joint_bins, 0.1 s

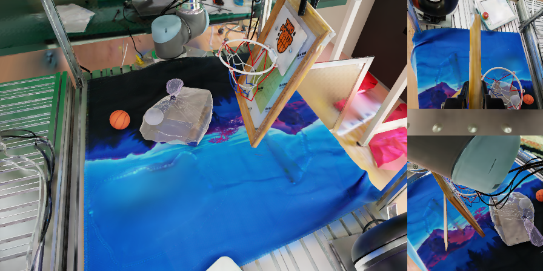R joints 34 -89 78 -95 -124 33, 502 247 380, 51 -36 -78, -16 -93 33, 16. Camera 1030 -135 660, -64 17 -75, 28 96 -2

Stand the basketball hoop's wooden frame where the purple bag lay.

126 130 126 130 128 130 0
